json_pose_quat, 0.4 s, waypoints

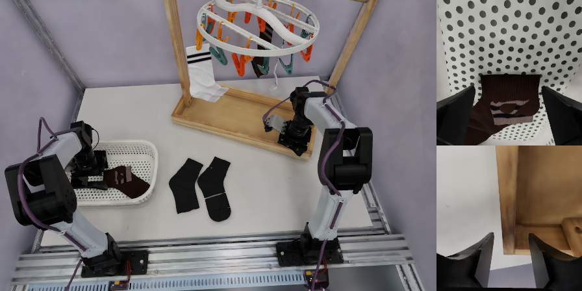R 354 -333 63, 2 6 -100, 93 -36 0, 45. L 292 387 30, -5 24 -97, 99 14 -2, 85. Camera -126 -29 888, 52 -1 -85, -5 -100 -2
{"right": {"position": [0.354, -0.333, 0.063], "rotation": [0.019, -0.825, -0.564, -0.027], "gripper": 0.045}, "left": {"position": [0.292, 0.387, 0.030], "rotation": [0.097, -0.651, -0.749, -0.073], "gripper": 0.085}}

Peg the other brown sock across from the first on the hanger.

{"right": {"position": [0.352, -0.333, 0.039], "rotation": [0.023, -0.828, -0.560, -0.023]}, "left": {"position": [0.295, 0.386, 0.030], "rotation": [0.090, -0.652, -0.749, -0.077], "gripper": 0.086}}
